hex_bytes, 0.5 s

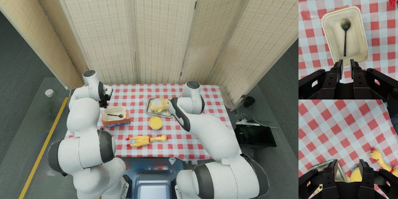R 228 940 504, 0 100 0, -55 0 -84, 42. L -322 940 581, 3 100 -2, -10 -2 -100, 16. Camera 1198, 0 83 56, 100 0 0

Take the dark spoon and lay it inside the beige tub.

8008008008008008008068037FD80F80A80280FD0F
